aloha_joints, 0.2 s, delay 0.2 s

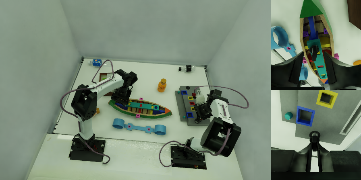R joints -22 77 50 -55 -8 -42, 204 -388 79, 19 7 -98, 34 -94 0, 11. L joints -36 105 87 -76 -10 -111, 272 104 114, 4 17 -98, 96 -26 -1, 53. Camera -195 21 944, 56 2 -83, 7 -100 2
[-0.629, 1.828, 1.522, -1.335, -0.170, -1.936, 0.60, -0.389, 1.347, 0.880, -0.955, -0.138, -0.728, 0.12]

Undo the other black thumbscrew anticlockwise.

[-0.619, 1.851, 1.550, -1.352, -0.196, -1.948, 0.61, -0.389, 1.347, 0.880, -0.955, -0.138, -0.728, 0.00]
